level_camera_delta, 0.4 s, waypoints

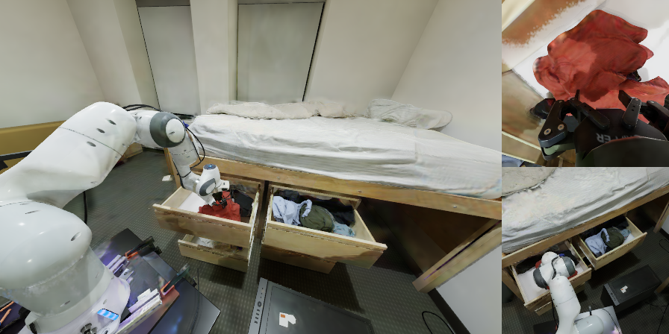R -172 720 743, 9 98 16, -77 -4 64, 88. Camera 201, 3 48 88, 100 -6 0

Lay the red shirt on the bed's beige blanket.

R502555514502501502500
